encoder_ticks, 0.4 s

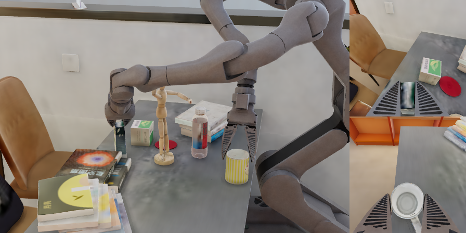R joints 50 5 -124 -119 116 -9 -35, 226 276 84, 10 57 -82, 99 -17 1, 87. L joints -17 42 76 -54 -37 8 -64, 652 115 132, 17 -70 -69, -97 -23 0, 34. Camera 363 1788 845, 5 -92 -38, -100 -5 0
2613,2109,637,699,3368,1946,1648,87,1855,2521,2909,1435,1625,2140,1315,34

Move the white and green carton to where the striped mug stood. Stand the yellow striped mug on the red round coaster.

2623,2099,647,685,3387,1945,1641,81,1847,2530,2905,1411,1617,2181,1319,28
